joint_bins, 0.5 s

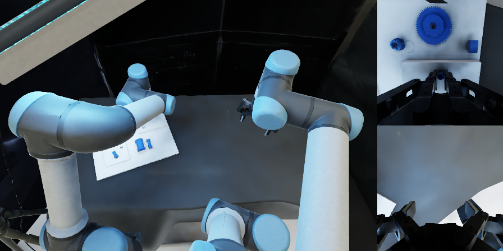R joints -205 -116 116 -90 -89 17, 335 -253 313, 1 1 -100, -66 -75 -1, 85. L joints -200 -60 100 -130 -90 -36, 620 163 43, 0 0 -100, 28 -96 0, 11. Camera -81 5 982, 54 -4 -84, -7 -100 0

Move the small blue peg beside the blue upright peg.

128 128 128 128 128 128 255 132 109 129 150 125 132 0
